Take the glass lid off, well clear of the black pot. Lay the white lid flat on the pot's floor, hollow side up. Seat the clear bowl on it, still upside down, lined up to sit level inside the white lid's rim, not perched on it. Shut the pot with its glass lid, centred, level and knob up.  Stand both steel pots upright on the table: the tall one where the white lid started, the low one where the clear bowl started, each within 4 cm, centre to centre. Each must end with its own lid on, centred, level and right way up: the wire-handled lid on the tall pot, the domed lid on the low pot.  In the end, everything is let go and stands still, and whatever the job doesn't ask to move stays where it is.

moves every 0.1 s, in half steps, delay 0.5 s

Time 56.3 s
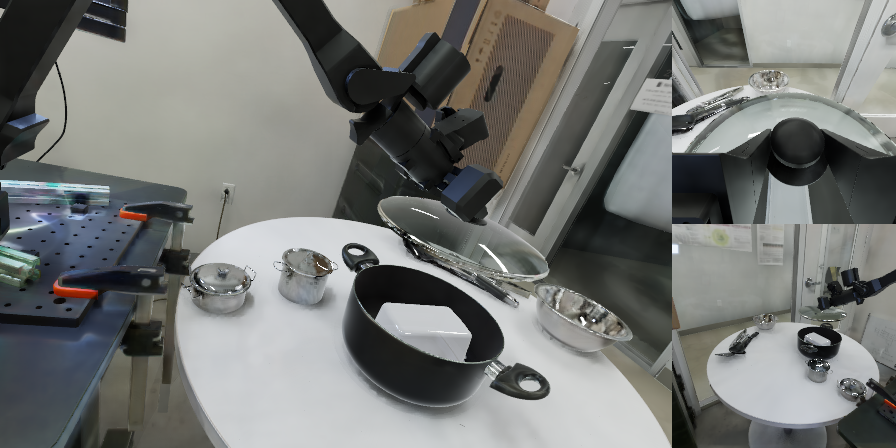C521 R559527372587545520524498403039

R506638498
R496628495
R494584496
R495534498
R499506498
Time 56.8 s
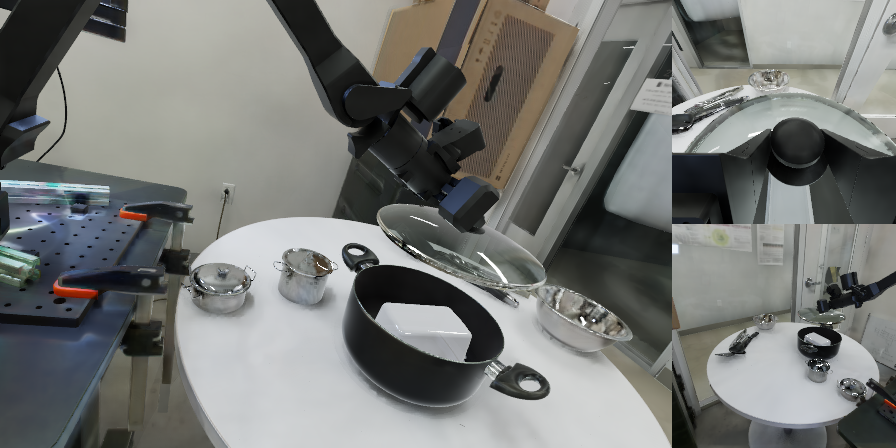C521 R560533372587544521524498403039

hold
hold
hold
hold
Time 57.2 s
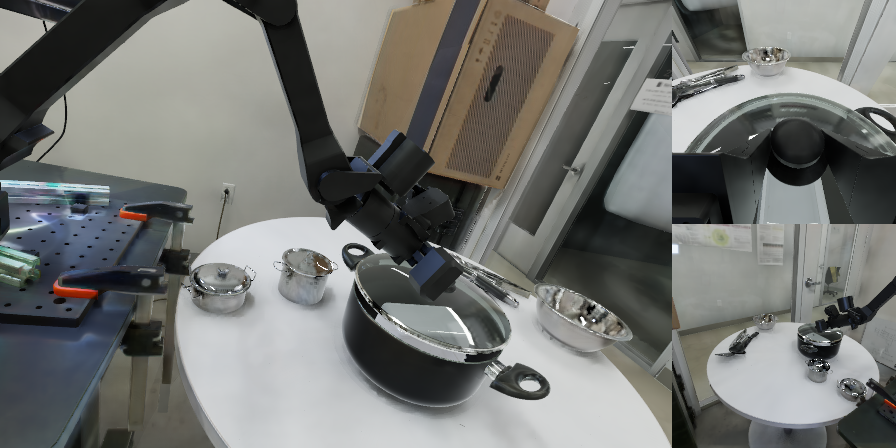C521 R558555371587545521524498403039

hold
R500510500498500512490
R500522500494500524490
R503520503496500517490
R507508502
R512504502501500497490
R512502504
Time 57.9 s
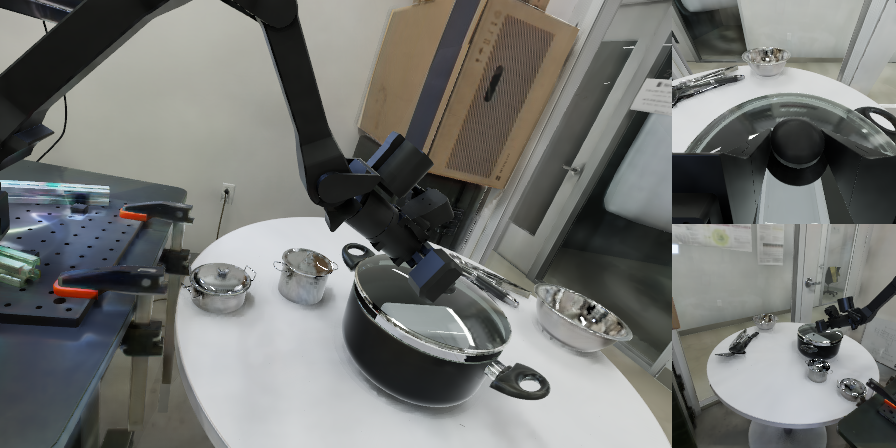C521 R559555371586546521524498403039

R507504502502500495490
R500508500502500493490
R496510500502500493490
R497510499502500493490
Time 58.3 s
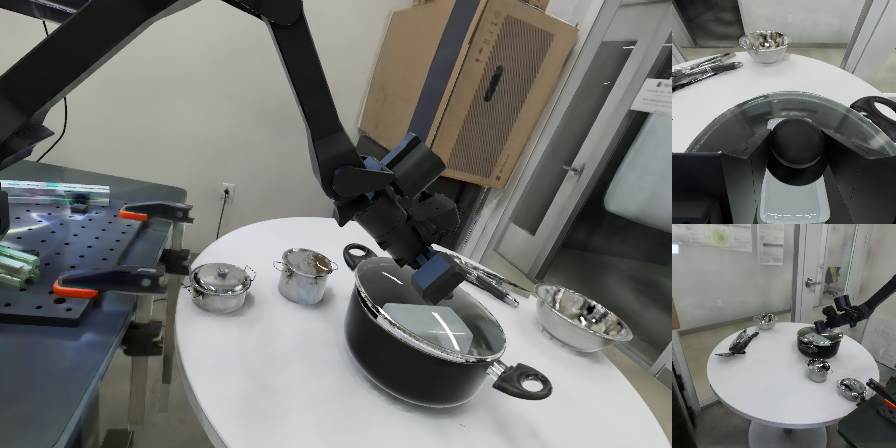C521 R559558372582553520524498403039

R496514500
R495512498500500496490
R493516498
R493518498501500497490
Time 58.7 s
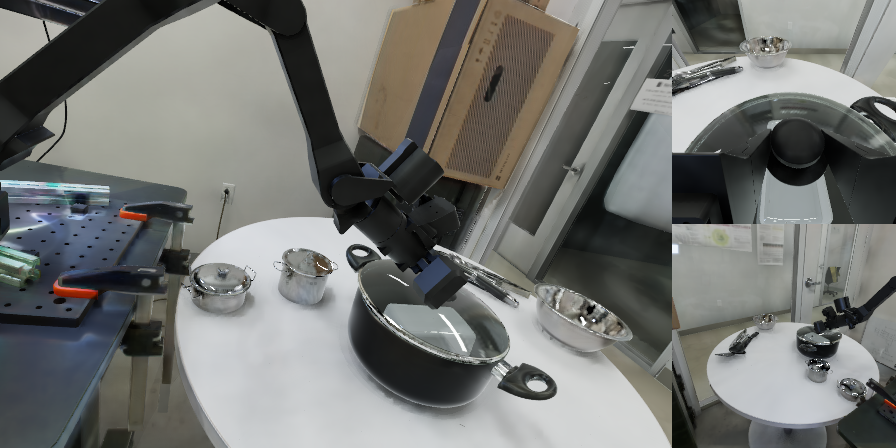C521 R561558372584550521524499403039

R493518498
R495518498
R495516498500502504530
R495516498500502504530
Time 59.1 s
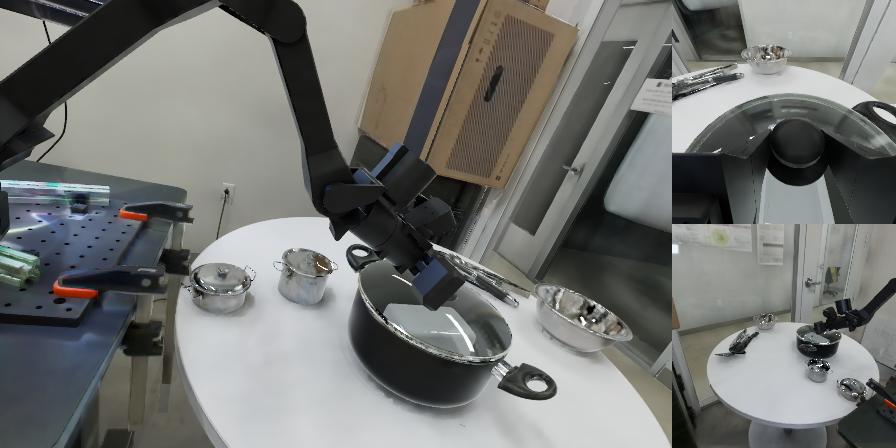C521 R561558372587544521524498403039

R496516500500500504528
R494512500499500503507
R496508500
R497506499
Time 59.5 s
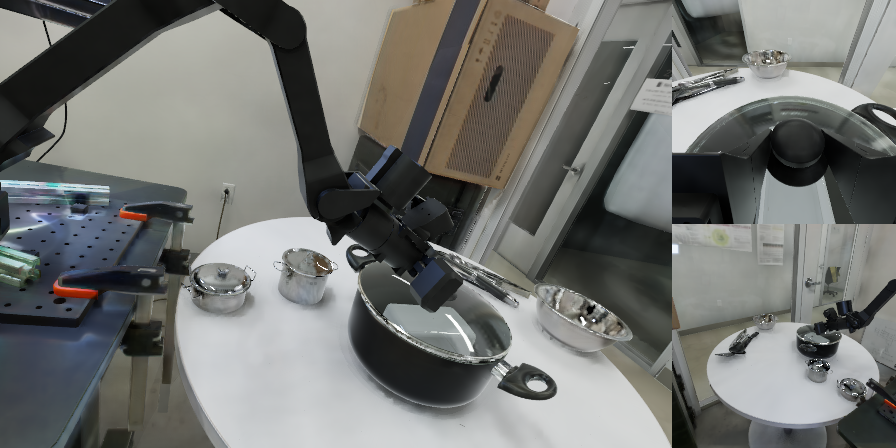C521 R561558372588542521524498403040

hold
hold
R500488500
R500476500
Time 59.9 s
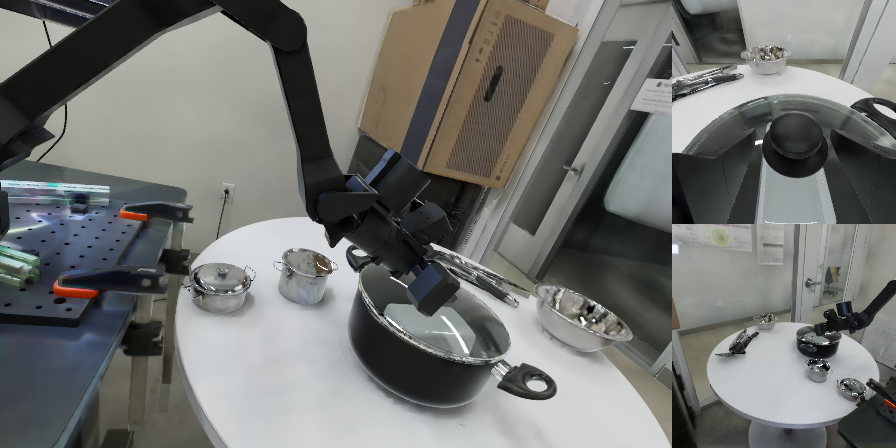C521 R560560372588544521524499403068

R500468500
R500466500
R500470500
R500470500
R500476500
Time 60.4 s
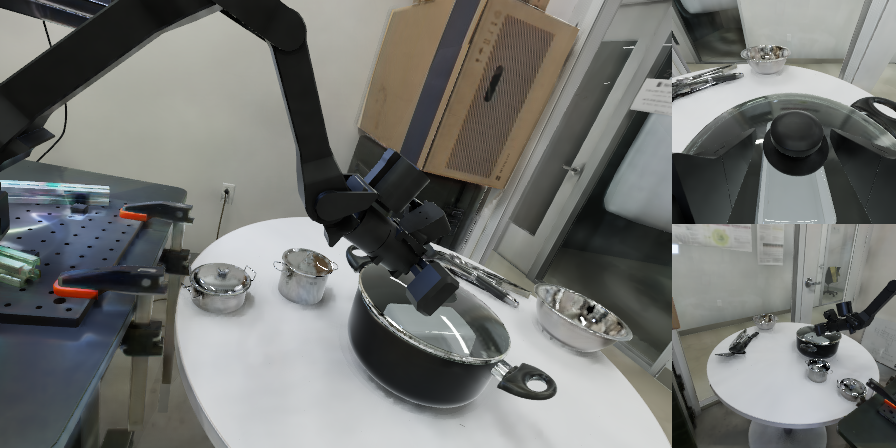C521 R560559372587544521524499403068

R500476500
R500472500
R500468500
R500468500
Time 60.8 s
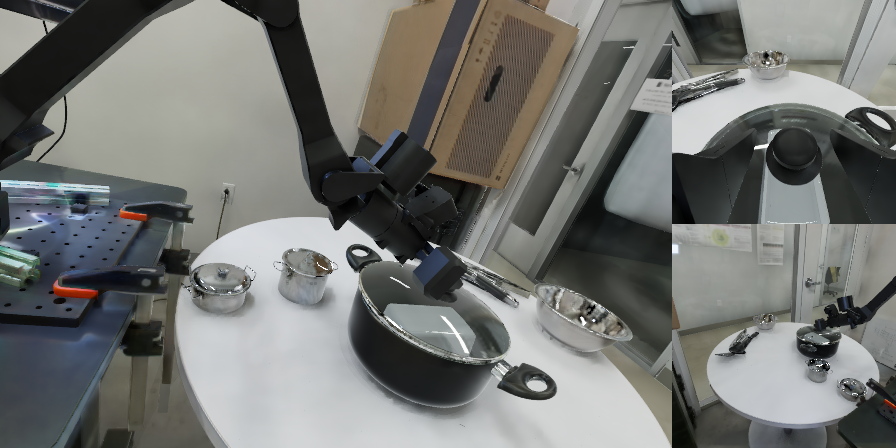C521 R560553372587544521524499403068

R500470500
R500468500
R500476500
R500490500
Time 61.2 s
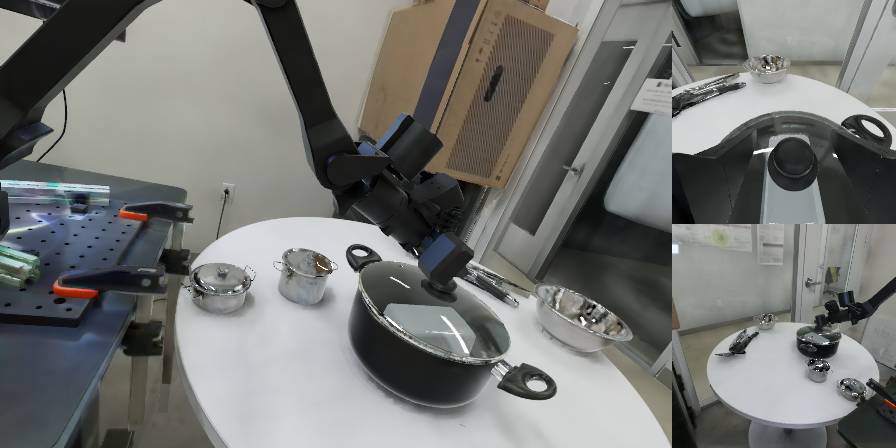C521 R560548372587544521524499403068

hold
hold
hold
hold
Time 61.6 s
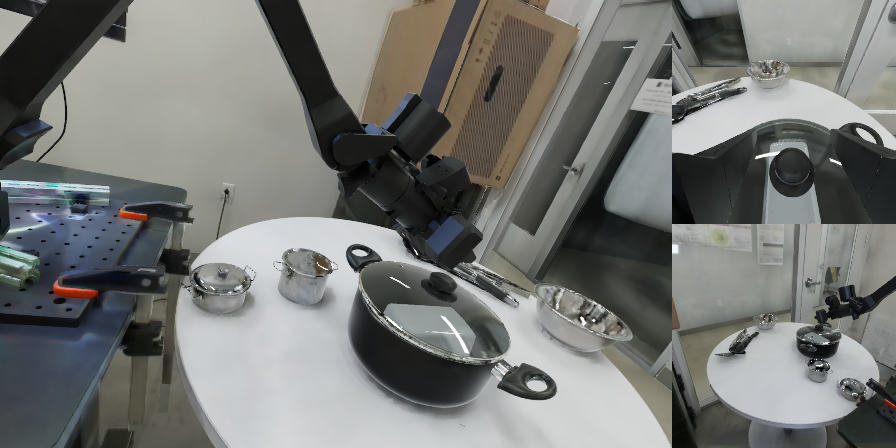C521 R560542372587544521524499403068

hold
R504510500
R507522502
R507530502
R505528502498498501500
R503528503
R501528504
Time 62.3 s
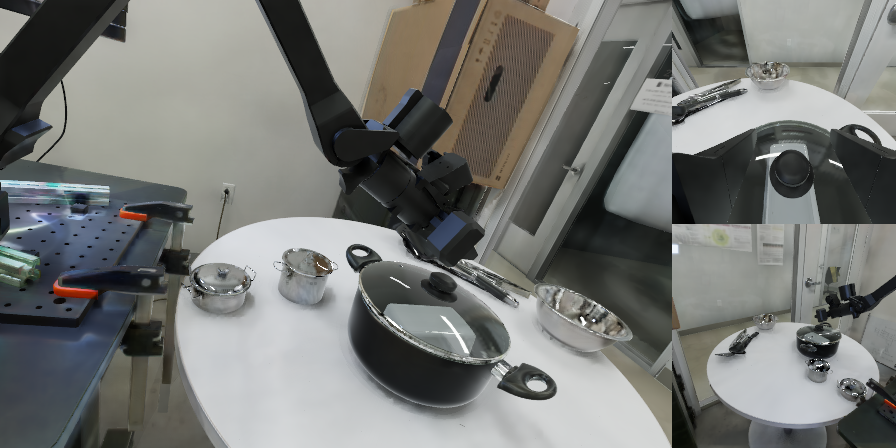C521 R560541372588544521524499403068

R502532499
R500530500
R498528501
R498524501
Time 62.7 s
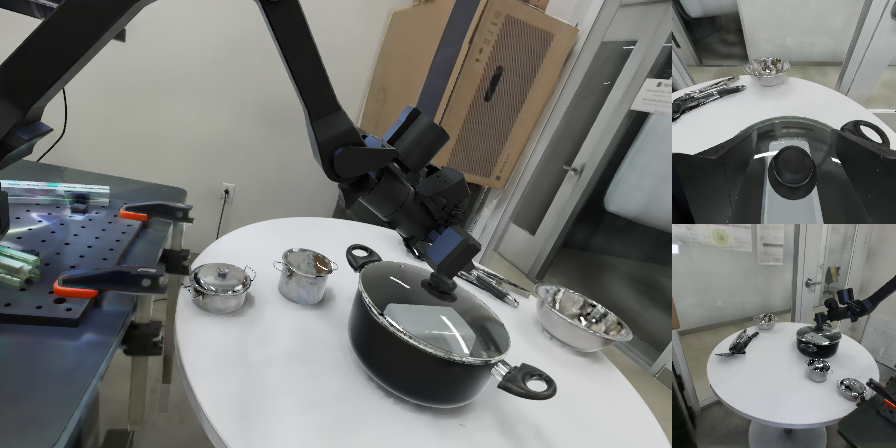C521 R561547372587544521524498403068

R501522502
R501520502
R498514501
R500512500
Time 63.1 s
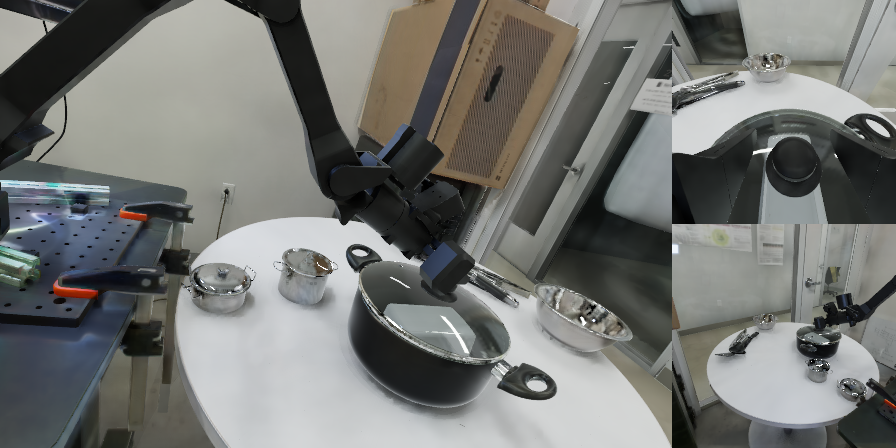C521 R562552372587544521524498403068

R501512502
R500514500
R500512500
R500508500
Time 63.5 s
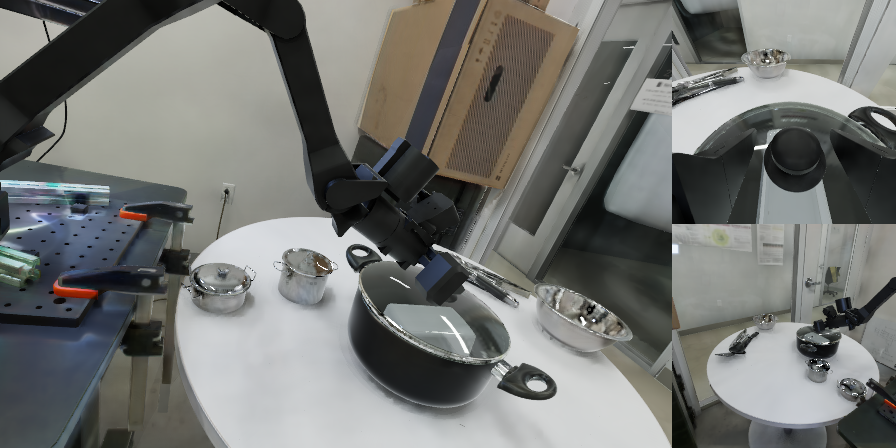C521 R561556372587544521524498403068

R498506501
hold
R498504501501500502460
R498502501501500502460
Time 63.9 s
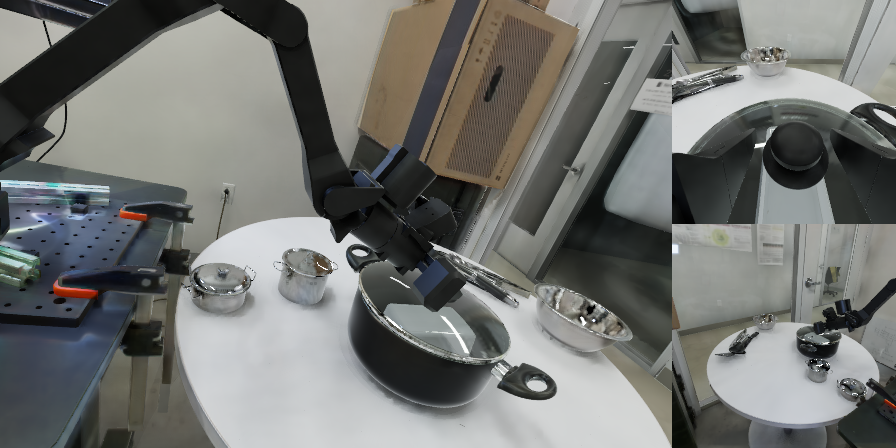C521 R562558372587544521524498403068

R500500500500500500460
R500500500500500500461
R500500500500500500461
R500500500500500500461
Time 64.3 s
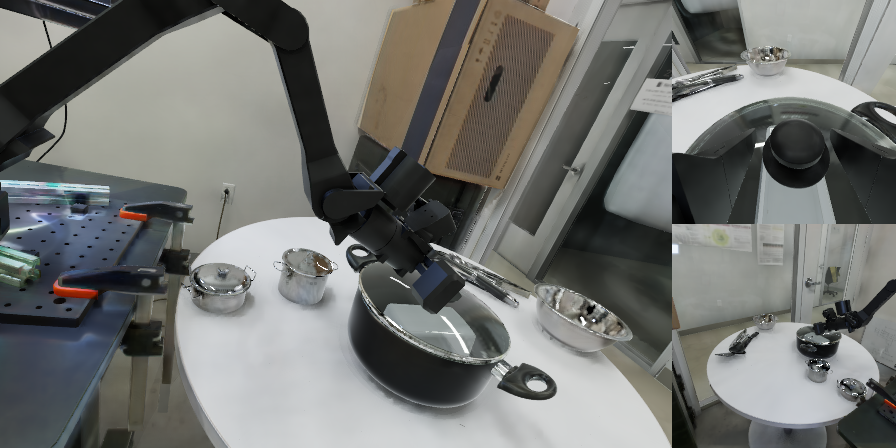C521 R561559372587544521524498403060

R501498502499500503490
R503494501
R504492500500500504490
R503492501500500504490
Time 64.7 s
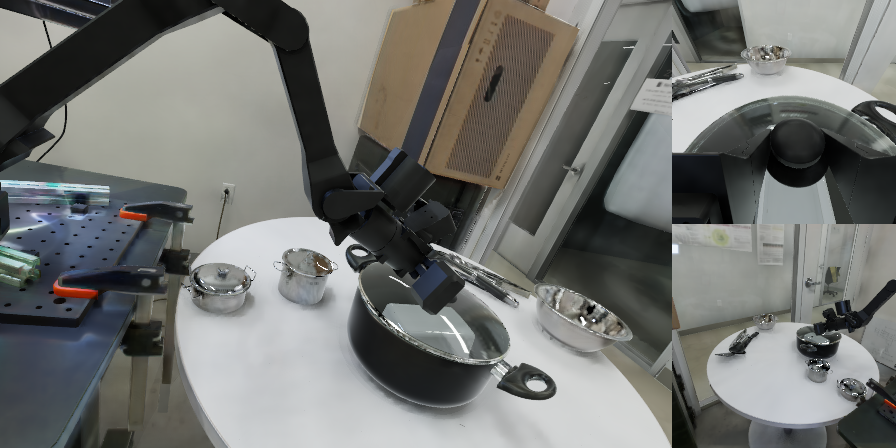C521 R561559372587544521524498403039

R504492500
R505496502
R504502500500500496490
R503502501502500493490
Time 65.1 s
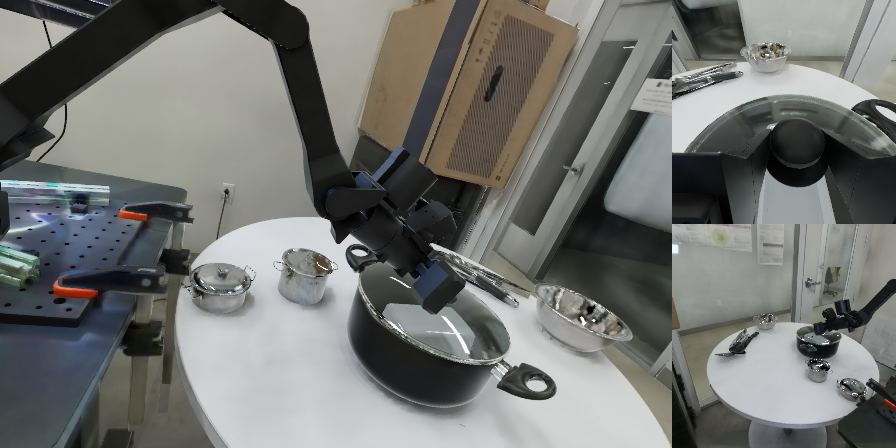C521 R561559372586546521524498403039

R500502500503500492490
R500504500502500495490
R500506500500500496490
R499506503500500496490
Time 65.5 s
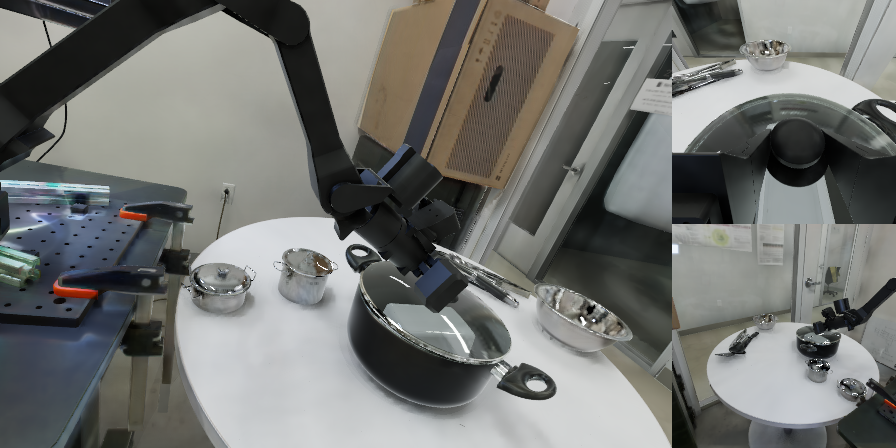C521 R562559372586548521524498403039

R498506501502500495490
hold
hold
hold
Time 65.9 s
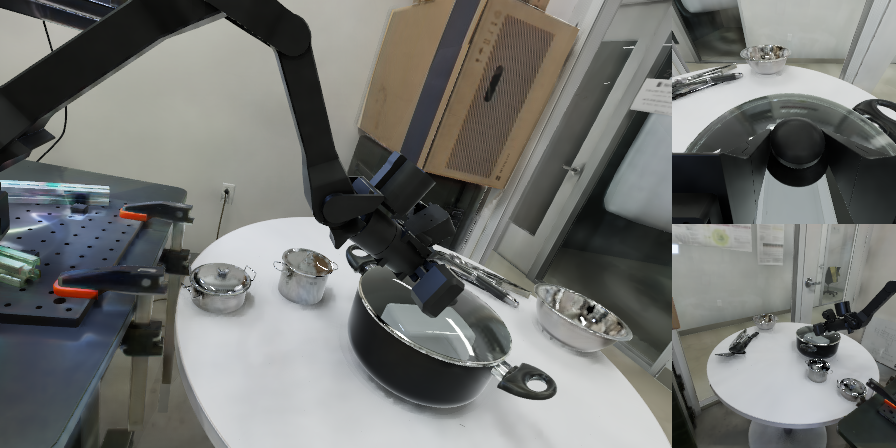C521 R562560372587544521524498403039

R499504498
hold
hold
R500502500500500500529
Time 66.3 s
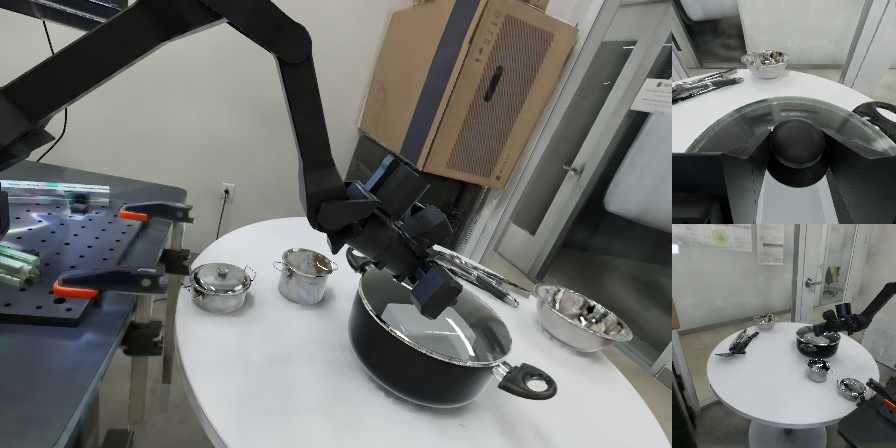C521 R562560372589540521524499403039

R500502500500500500529
R500500500500500500528
R500498500500500500508
hold
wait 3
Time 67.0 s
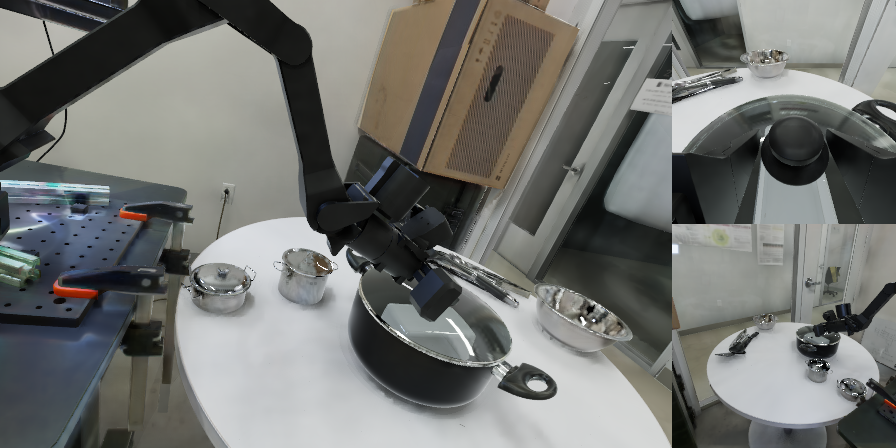C521 R562561372589541521524499403065

R500488500
R500478500
R500470500
R500468500
R500472500
R500470500
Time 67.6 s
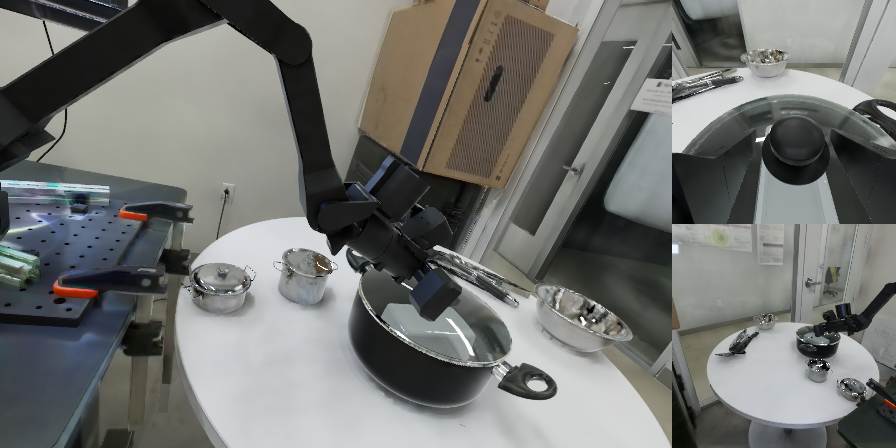C521 R562560372589541521524499403068

R500470500
R500468500
R500468500
R500472500
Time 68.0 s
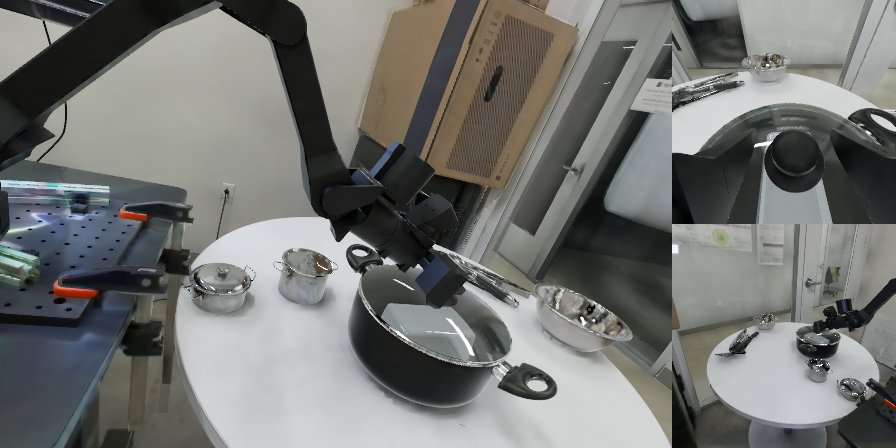C521 R562555372589541521524499403068

R500472500
R500470500
R500468500
R500468500
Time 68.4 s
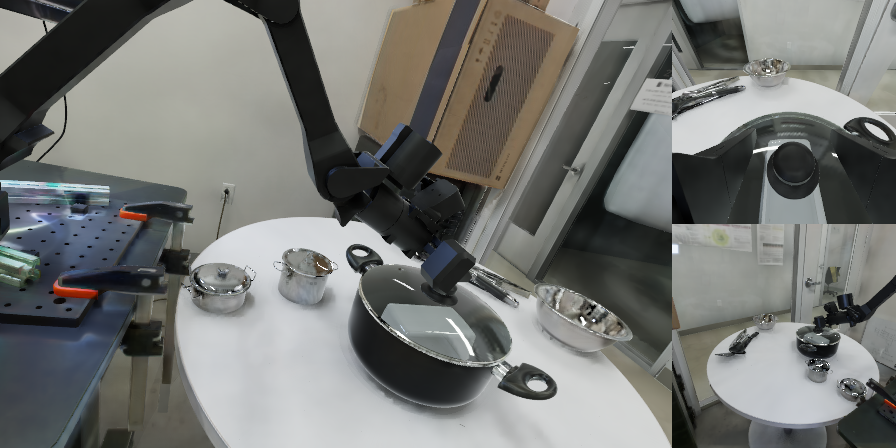C521 R562549372589541521524499403068

R500472500
R500482500
R500494500
hold
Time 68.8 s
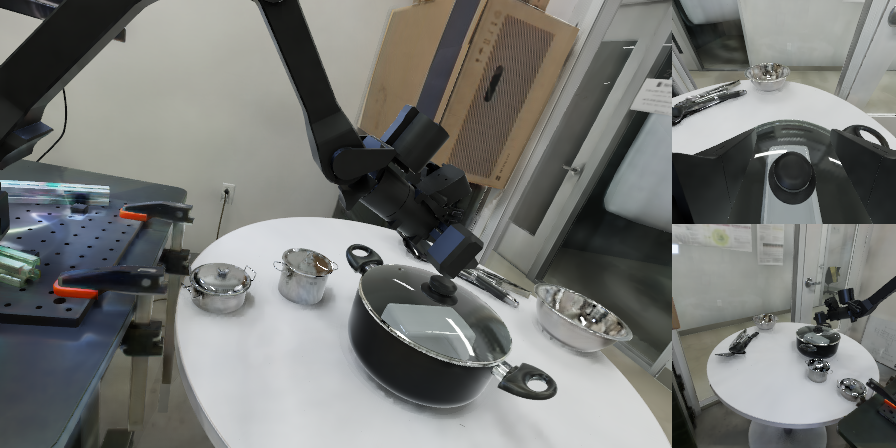C521 R562544372589541521524499403068

hold
R499500503501500502500
R493506509503498507500
R481518518506496515500
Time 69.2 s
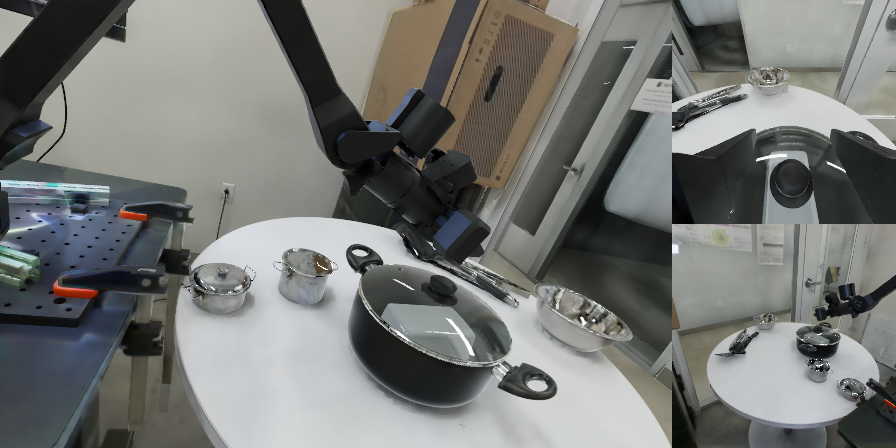C521 R562540372589541521524499403068

R469526530509496522500
R458534534511496528500
R446540538512494536500
R433544544512494542500
R421546544514496546500
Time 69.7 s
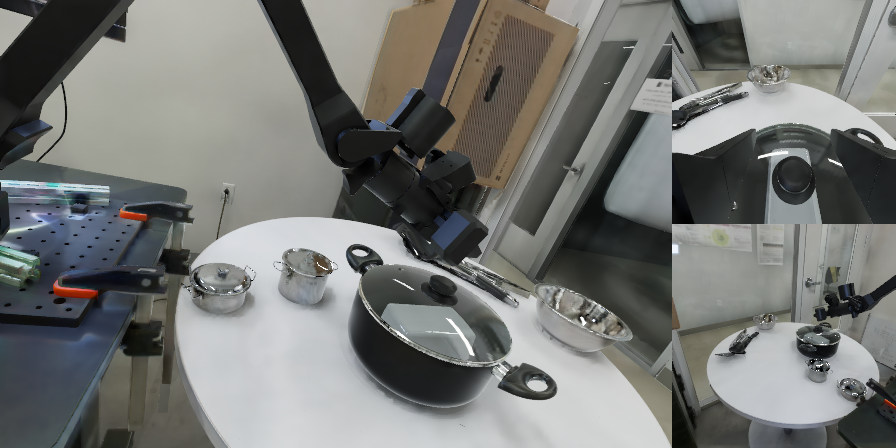C521 R561541373587543522524501403068

R407544543514500551500
R395542539511502556500
R385538535508504559500
R375532532506506560500
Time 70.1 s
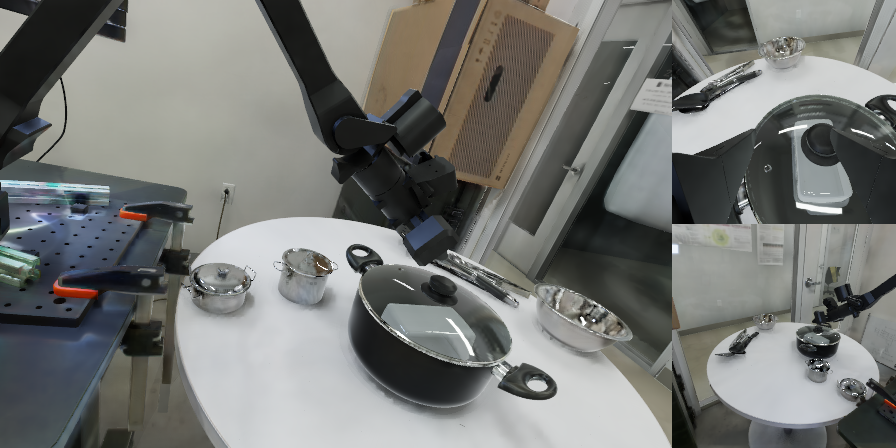C521 R552548380576559529526514404068

R370526524505508561500
R364518515501510562500
R364508509498512561500
R366498503494514561500
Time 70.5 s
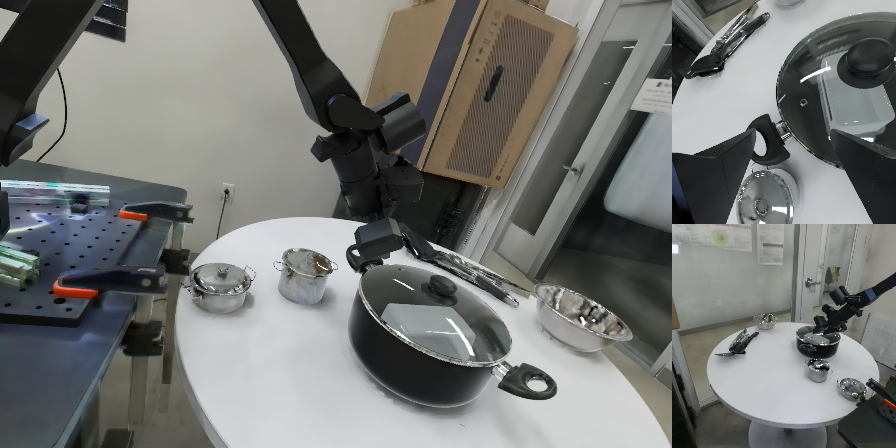C521 R532556388551579534517529406068

R370492498490516558500
R379482492488516552500
R386478489487514548500
R398476487485514543500
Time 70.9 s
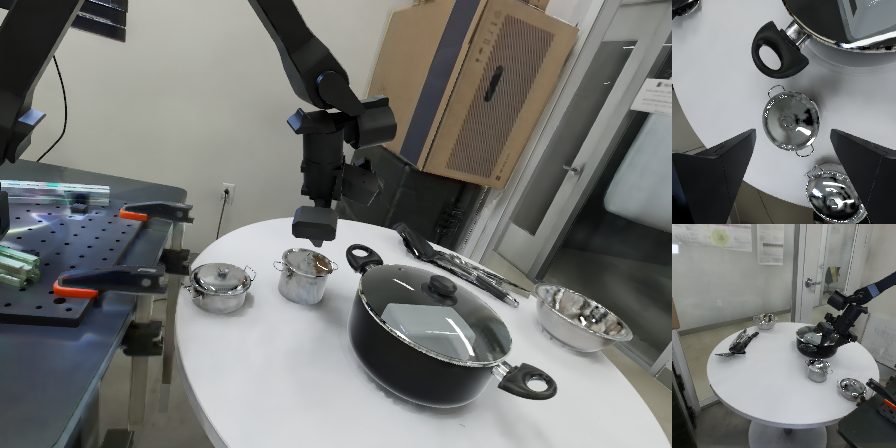C521 R506559392517593534497535406068

R411476486485514538500
R424476487485512532500
R439478487489508526500
R458482491492506518500
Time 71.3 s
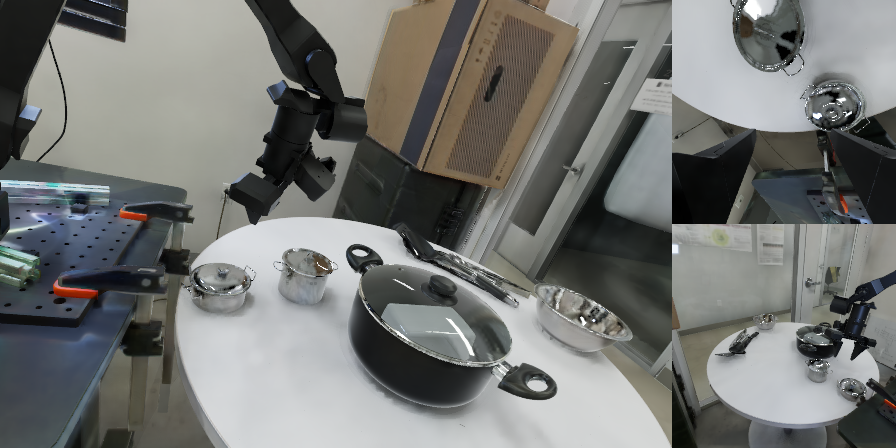C521 R481556392484595527475523406068

R474490495494504511500
R488496498
hold
hold
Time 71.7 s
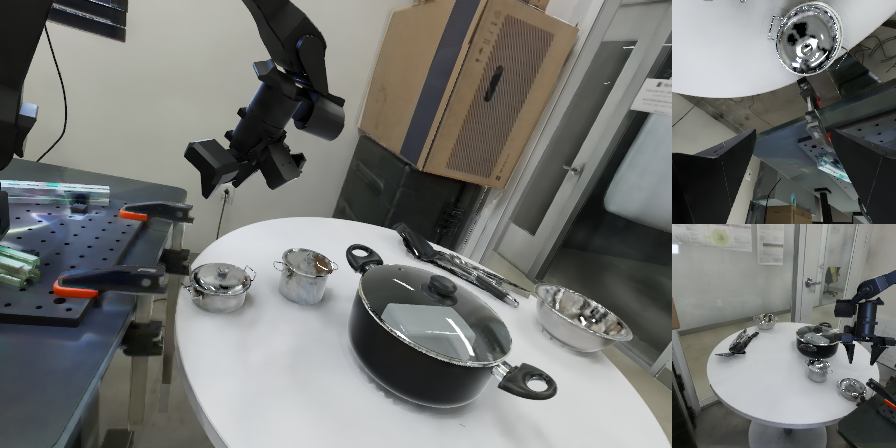C521 R463551389463591520463505407068

hold
hold
R499510498
R499524498
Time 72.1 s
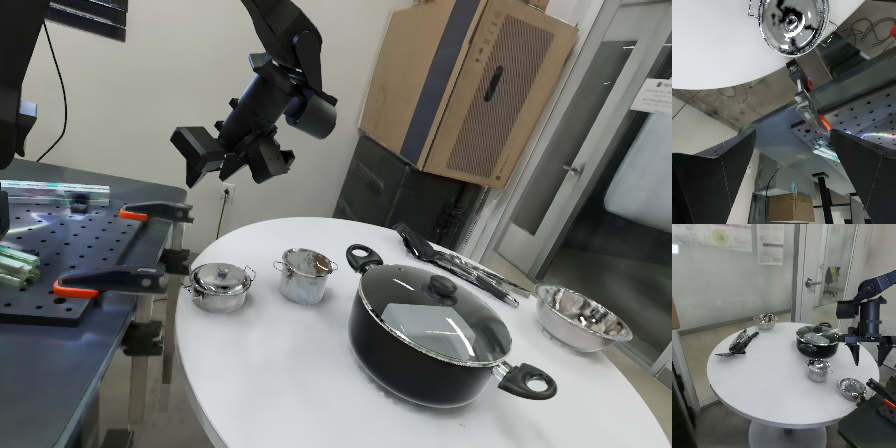C521 R459549389458589518461500408068

R495530498501502502500
R497528499
R497526499
R498530501
R498532501
R501532502
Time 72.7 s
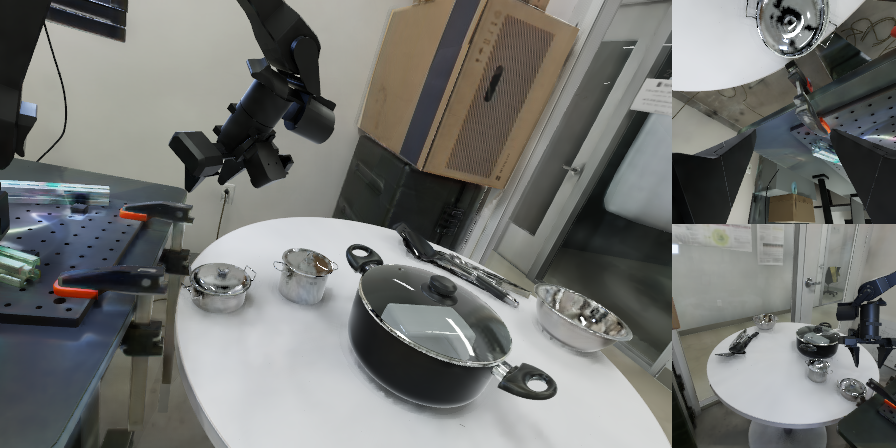C521 R459552388458589518461500408068

R500530500
R497522499
R498522501
R498526501
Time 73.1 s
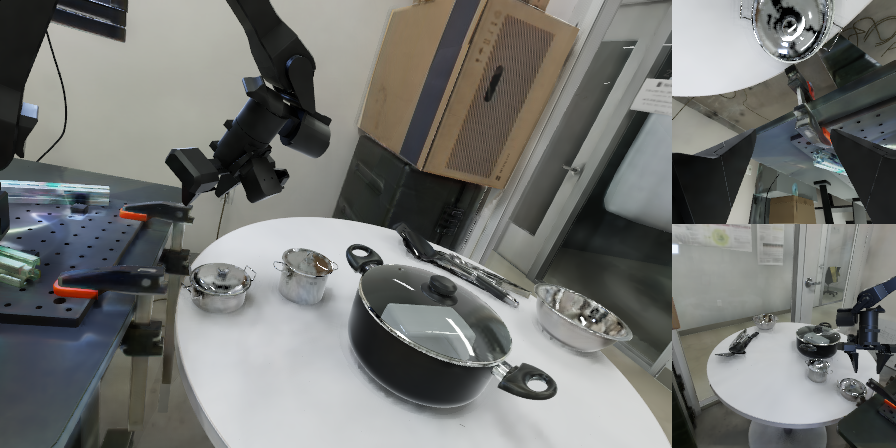C521 R459557388457589519460500408068

R499530498
R500530500
R498532501
R498522501
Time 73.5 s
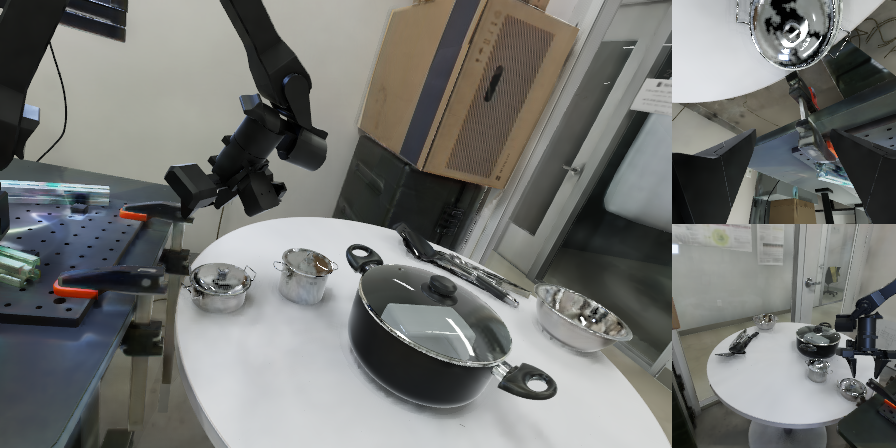C521 R459563388458589519460500408068

R500522500
R501526502
R498530501
R498532501
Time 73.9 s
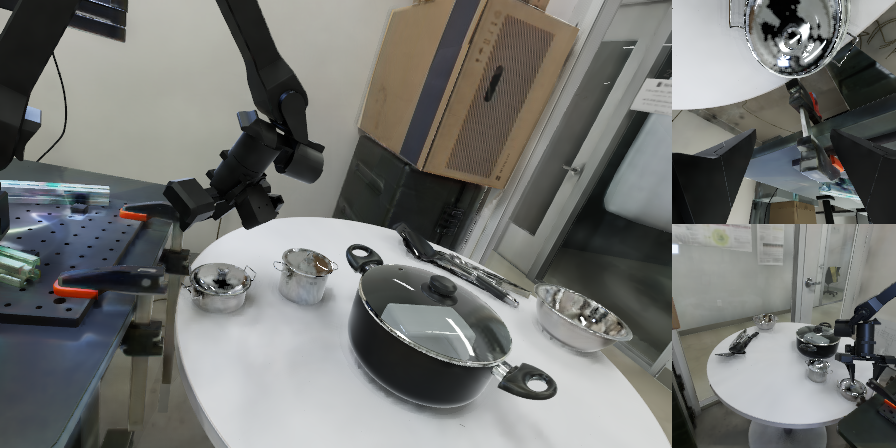C521 R459568388458589519460500408068

R498530501
R500522500
R500522500
R498526501
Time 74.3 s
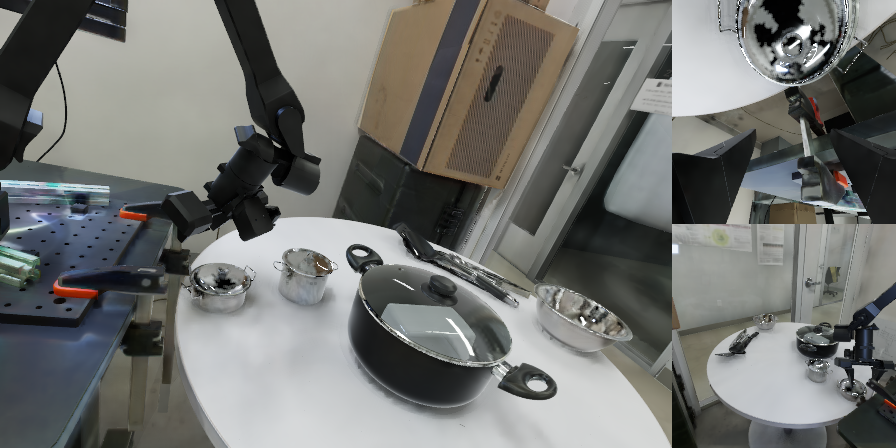C521 R459573388458589519460500408068

R497530499
R497530499
R498530501
R498522501
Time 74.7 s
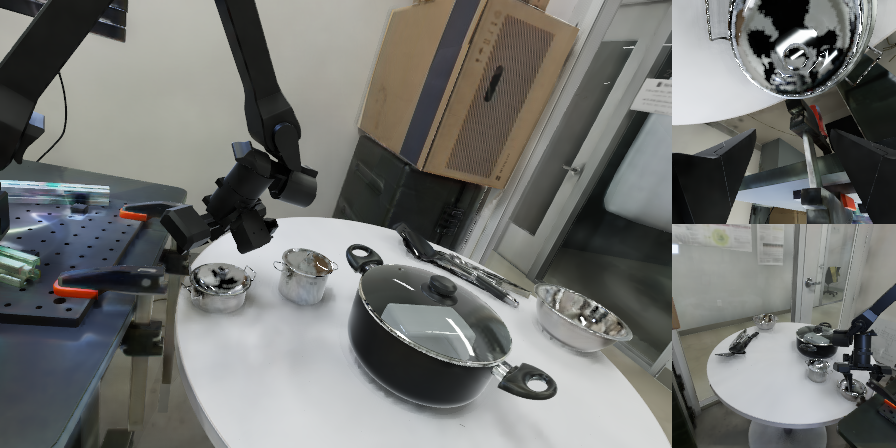C521 R459578388458589519460500408068

R501514497
R505512496
R506512498
R507510497
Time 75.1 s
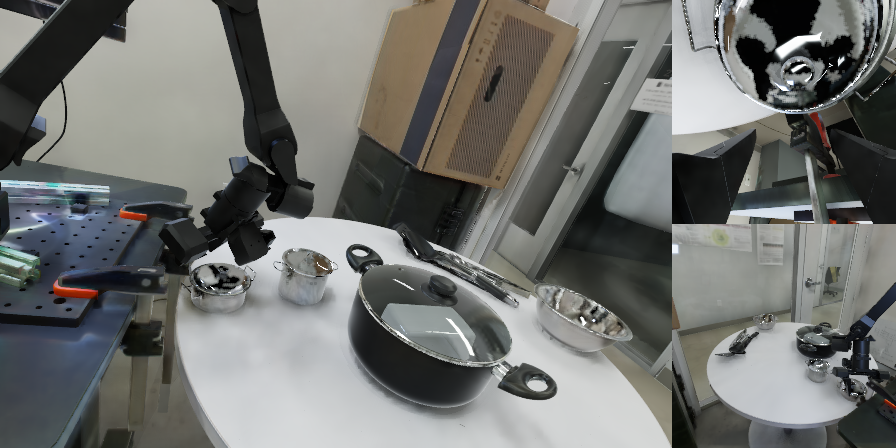C521 R459584388458589519460500408068

R509506496
R512502493
R519502488495502493500
R524504484492504486500
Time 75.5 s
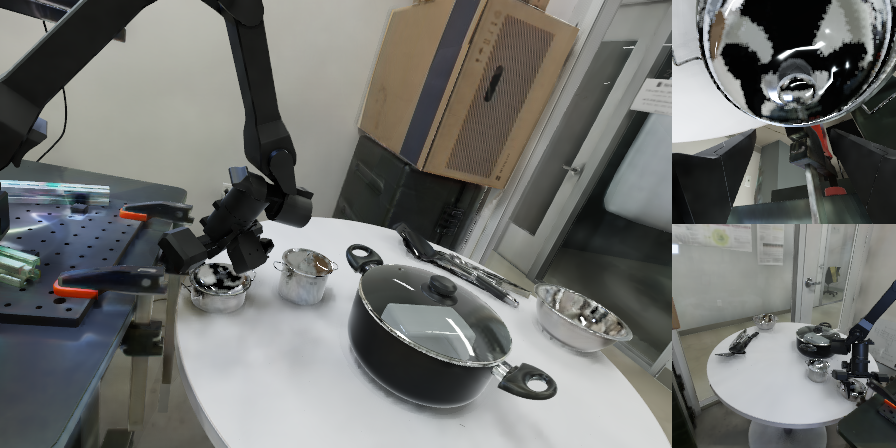C521 R459587388457588519460500408068

R515502490495504487500
R515502490495504487500
R519504484492504486500
R515504488494504490500
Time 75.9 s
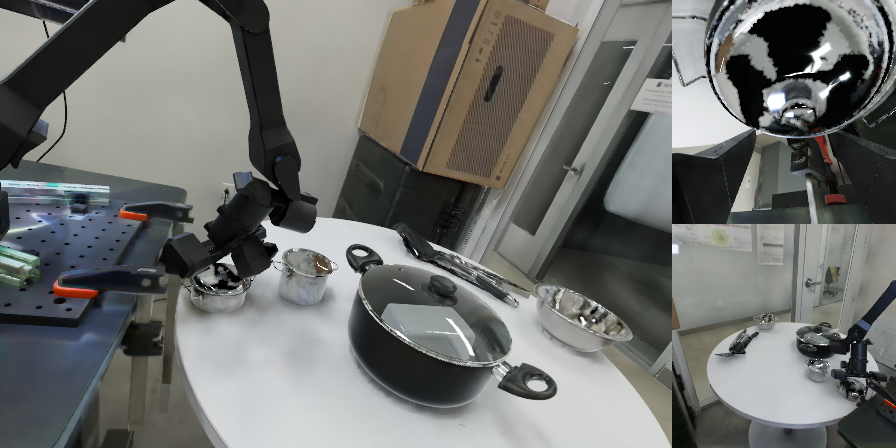C521 R462588387458589519460500408068

R515504488494504490500
R518504484492506486500
R514504486493504488500
R516504485493504488500
